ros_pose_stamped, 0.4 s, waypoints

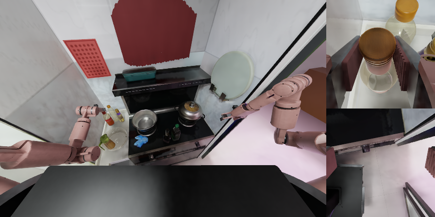R 436 -438 397, 30 0 -95, 4 -100 1, 81. L 650 584 260, 66 24 -72, 33 -94 -1, 29. Base. Camera 59 -1 904, 69 0 -72, 0 -100 0
right_pose: {position: {x: 0.4363, y: -0.4379, z: 0.3968}, orientation: {x: 0.988, y: 0.019, z: 0.152, w: 0.002}}
right_gripper: {position: 0.0814}
left_pose: {position: {x: 0.6501, y: 0.5835, z: 0.2598}, orientation: {x: -0.913, y: -0.154, z: -0.370, w: 0.069}}
left_gripper: {position: 0.0290}
base: {forward: 0.0000, left: 0.0000, turn_left: 0.000}

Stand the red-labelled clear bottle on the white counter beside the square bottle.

right_pose: {position: {x: 0.4363, y: -0.4374, z: 0.3966}, orientation: {x: 0.988, y: 0.019, z: 0.152, w: 0.001}}
left_pose: {position: {x: 0.6534, y: 0.5823, z: 0.2509}, orientation: {x: -0.913, y: -0.154, z: -0.370, w: 0.069}}
left_gripper: {position: 0.0000}
base: {forward: -0.0005, left: 0.0001, turn_left: 0.000}
